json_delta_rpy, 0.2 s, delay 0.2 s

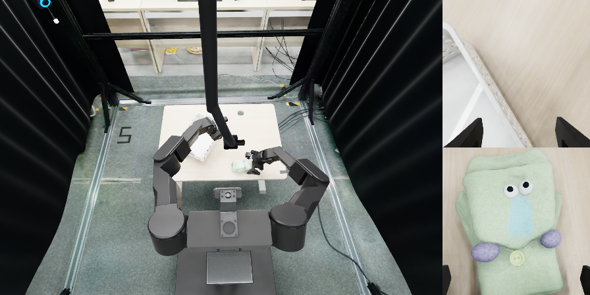R 459 -157 33, 6 60 -80, 100 -10 0, 98. L 622 25 135, 25 -35 -90, -87 -50 -4, 54. Camera -166 32 1279, 52 -2 -85, -3 -100 0

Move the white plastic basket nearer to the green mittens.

{"right": {"grip": 1.00}, "left": {"position": {"x": 14.2, "y": -1.0, "z": 0.6}, "rotation": {"roll": -1.2, "pitch": -0.8, "yaw": 7.7}, "grip": 0.48}}
